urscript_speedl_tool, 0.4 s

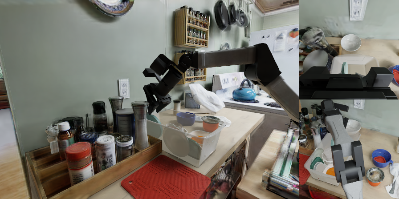R 17 184 611, -54 70 47, 69 6 72, 48. Camera 312, 0 21 98, 100 2 0

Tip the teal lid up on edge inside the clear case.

speedl(in_tool([0.001, 0.000, -0.001, 0.00, 0.01, 0.00]), a=5)
rq_move(89)
